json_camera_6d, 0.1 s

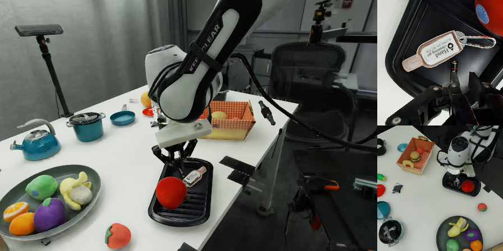R -32 123 668, 9 86 50, -93 25 -27, 20. Camera 472, -3 -88 -48
{"arm": {"position": [-0.032, 0.123, 0.668], "rotation": [0.354, 0.439, -0.826, -0.931, 0.248, -0.267], "gripper": 0.020}}

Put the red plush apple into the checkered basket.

{"arm": {"position": [-0.025, 0.085, 0.618], "rotation": [0.552, 0.378, -0.743, -0.830, 0.338, -0.445], "gripper": 0.021}}
